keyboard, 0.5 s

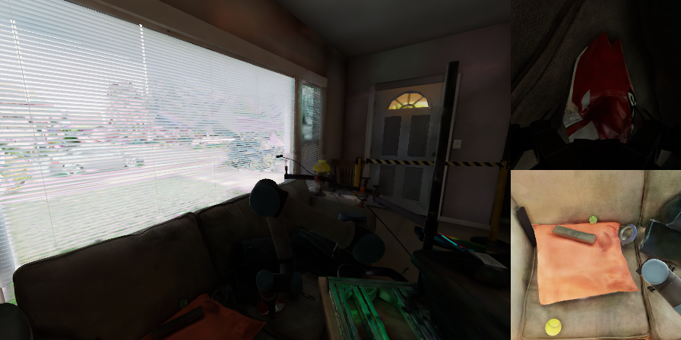R 74 853 910, 16 87 46, -2 -46 89, 79. Camera 905, 0 17 99, 100 1 0

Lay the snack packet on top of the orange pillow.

> a5 r68 s43 i1 e2 j2 x1
